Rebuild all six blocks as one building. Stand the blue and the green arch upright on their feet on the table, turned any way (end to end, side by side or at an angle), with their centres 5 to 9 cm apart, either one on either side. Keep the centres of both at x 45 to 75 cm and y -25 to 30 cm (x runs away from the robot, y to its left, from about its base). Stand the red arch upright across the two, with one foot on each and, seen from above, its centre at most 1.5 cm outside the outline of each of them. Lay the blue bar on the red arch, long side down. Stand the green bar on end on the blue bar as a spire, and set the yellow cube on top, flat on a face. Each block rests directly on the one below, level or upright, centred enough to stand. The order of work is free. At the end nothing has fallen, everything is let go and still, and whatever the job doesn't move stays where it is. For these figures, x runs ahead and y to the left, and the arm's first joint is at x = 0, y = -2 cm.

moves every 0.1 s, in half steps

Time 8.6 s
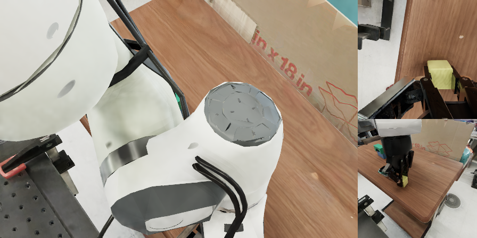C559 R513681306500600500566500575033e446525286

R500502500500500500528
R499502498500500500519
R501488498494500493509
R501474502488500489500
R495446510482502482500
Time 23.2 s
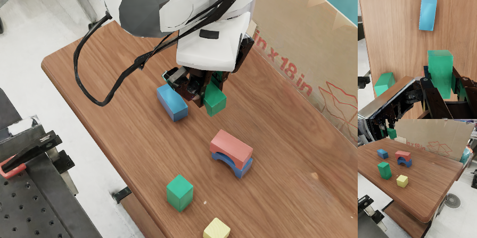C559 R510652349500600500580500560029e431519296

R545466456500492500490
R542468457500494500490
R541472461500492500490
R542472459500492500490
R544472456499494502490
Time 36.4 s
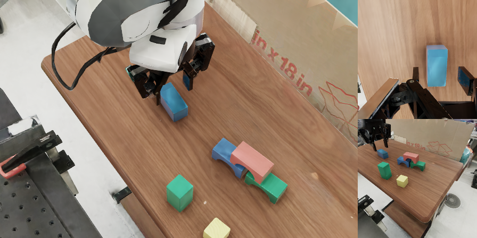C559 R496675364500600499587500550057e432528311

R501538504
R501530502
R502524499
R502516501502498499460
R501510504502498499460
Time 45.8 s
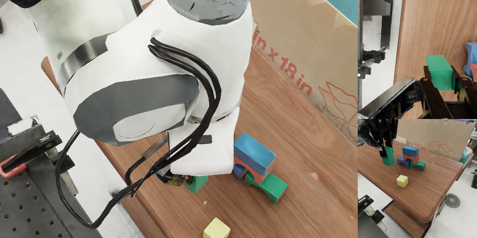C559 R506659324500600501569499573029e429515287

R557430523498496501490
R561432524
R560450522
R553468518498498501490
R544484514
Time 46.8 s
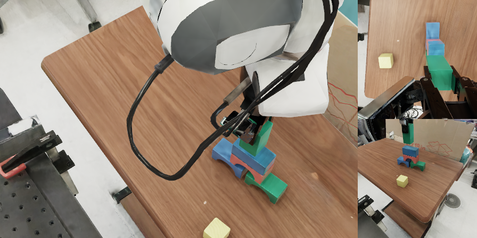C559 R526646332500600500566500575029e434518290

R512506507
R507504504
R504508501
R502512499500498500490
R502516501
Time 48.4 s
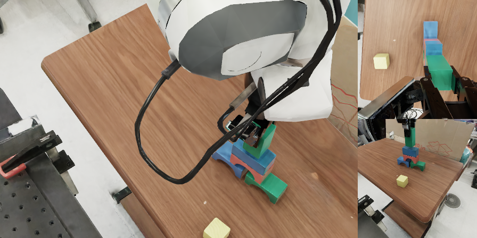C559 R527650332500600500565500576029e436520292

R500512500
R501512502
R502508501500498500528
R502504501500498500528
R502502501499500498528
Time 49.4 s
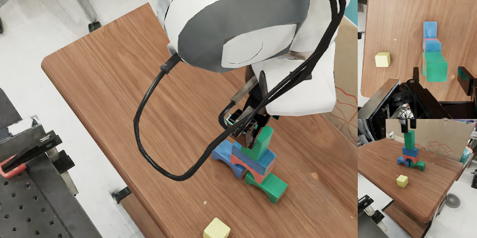C559 R526644332500600500565500576056e434518290

R477450457
R468478440
R470500440
R474514447
R471526450
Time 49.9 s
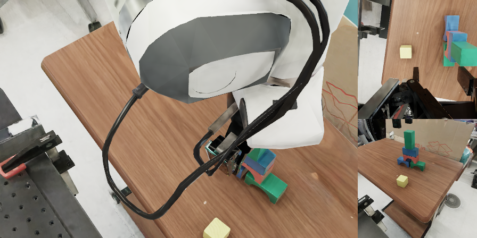C559 R519641319499600500565501576056e427512282

R474536451499502498500
R480542460
R484550467
R487556470
R491562477
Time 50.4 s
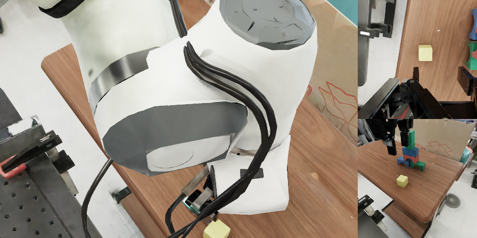C559 R514654309500600499566501575056e429513282

R494556487
R496554493
R498538494
R499528496
R499524498
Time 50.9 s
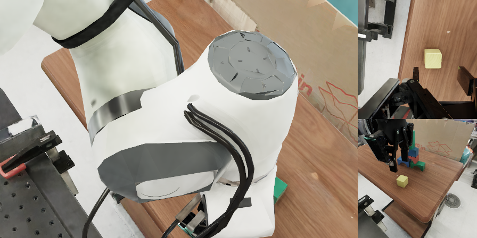C559 R513664307500600500566500575056e434517285

R500526500
R502522499
R502516501
R502512499
R502514501
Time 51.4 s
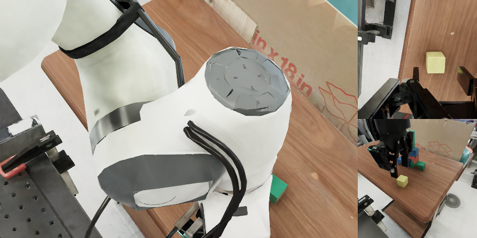C559 R513669306500600500566500575056e437519287

R502514501
R502516501
R502510501
R502504501
hold
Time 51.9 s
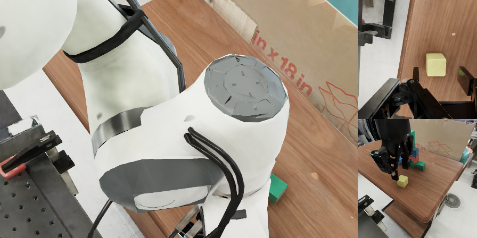C559 R513671306500600500566500575056e438520288

hold
hold
R502512499
R502526499
R502538501
R503538503
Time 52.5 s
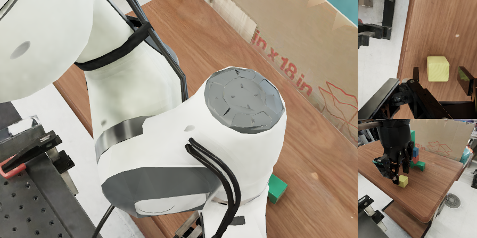C559 R513676307500600500566500575056e441523289

R503528503
R502524499
R502516499500500500460
R502512501500500500460
R502504501500500500460
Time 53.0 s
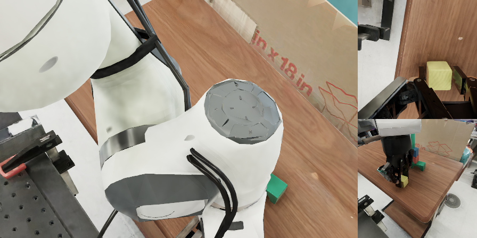C559 R513681307500600500566500575037e445526291

R500502500500500500460
R499500498500500500468
R500500500500500500472
R500486500500500500472
R500472500500500500472
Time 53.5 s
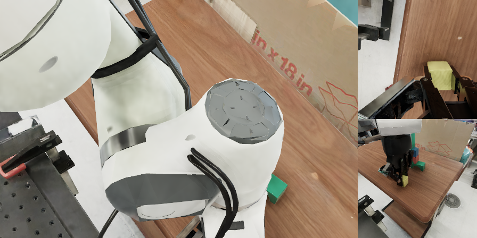C559 R513680307500600500566500575029e445525291

R501444502
R501426502
R503406512
R506398515
R512398526
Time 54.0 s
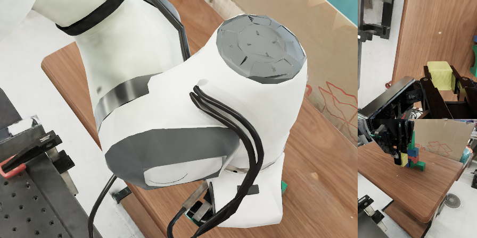C559 R515658310500600501566499576029e432516285

R518402532
R525412545
R530418554
R531444556
R527468550
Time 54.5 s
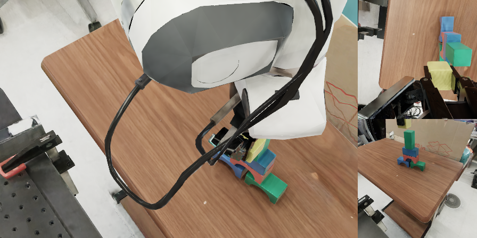C559 R522638323500600501565500576029e427513283

R524486539
R518488528
R513496523
R510508520
R511516518
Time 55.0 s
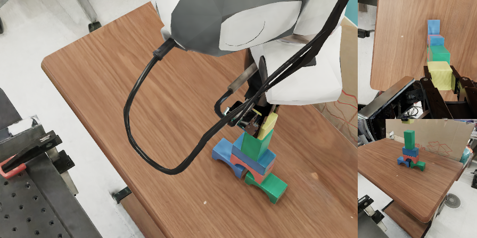C559 R525638330500600500565500576029e430515287

R511510516
R508506512
R505504509
R504508505
R503510503500498500490
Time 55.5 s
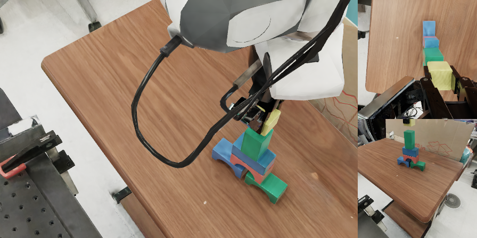C559 R527640332500600500565500576029e432517289

R502514501
R502510501
hold
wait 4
R500504500
R500510500499500498490
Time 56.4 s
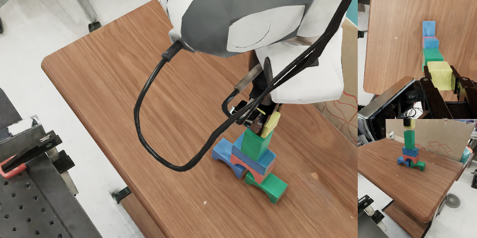C559 R527642332500600500565500576029e433517290

R500514500
R500514500
R500508500498500499528
R502504499498500501528
R502502499500500500528
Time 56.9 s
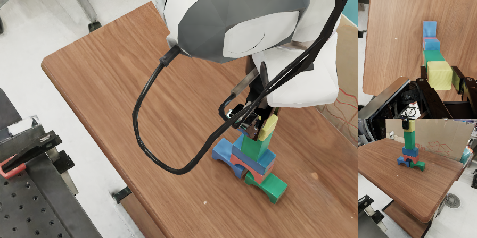C559 R527644332500600499565500576042e433518290

R502502499500500500519
R500488500499500498509
R501474502
R495450504
R490438503
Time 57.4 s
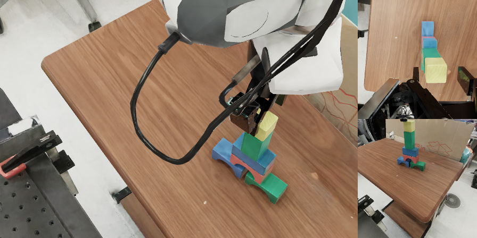C559 R527639333501600500565500576056e431516289

R486440508498500501533
R482446511498500501533
R486466510498500501529
R491476505500500500519
R498492499500500500510
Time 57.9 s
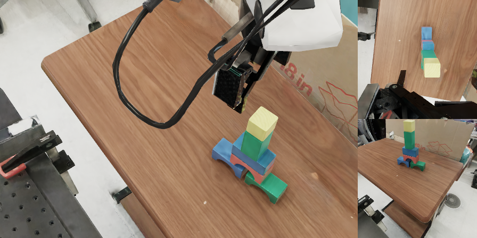C559 R523626336500600500564500577088e426513285

hold
hold
hold
hold
hold
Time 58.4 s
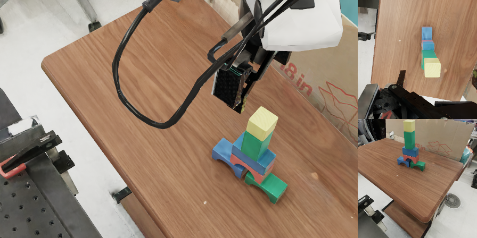C559 R523626336500600500564500577088e426513285

hold
hold
hold
hold
hold
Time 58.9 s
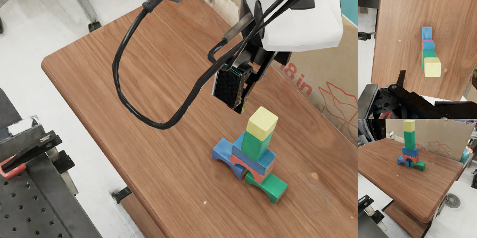C559 R523626335500600500564500577088e426513285

hold
hold
hold
hold
hold
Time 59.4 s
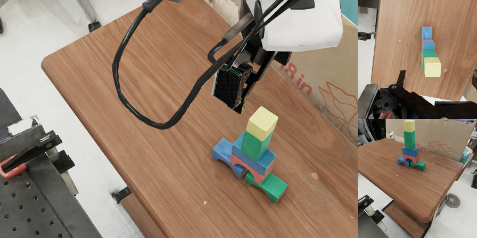C559 R523626335500600500564500577088e426513285

done
